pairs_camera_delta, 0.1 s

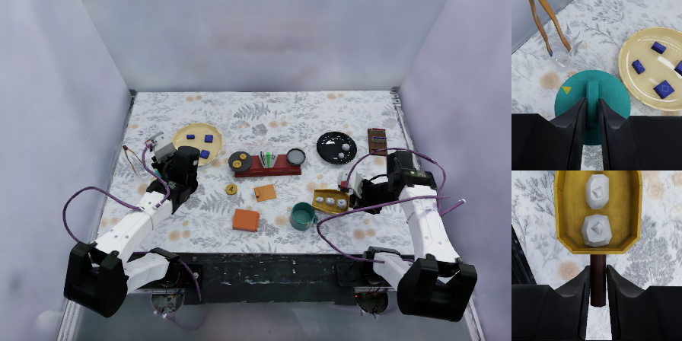R 304 104 909, -52 23 83, 24 -89 40, 16. L -277 -15 933, -57 -43 70, 78 -55 30, 12. Camera 968, -2 -50 -87

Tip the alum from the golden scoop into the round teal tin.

R: position x=-16 y=+28 z=-6 rotation rx=-4.5 ry=-6.4 rz=-0.2 grip=-16 | L: position x=+0 y=+0 z=+0 rotation rx=+0.1 ry=+0.1 rz=+0.0 grip=-12
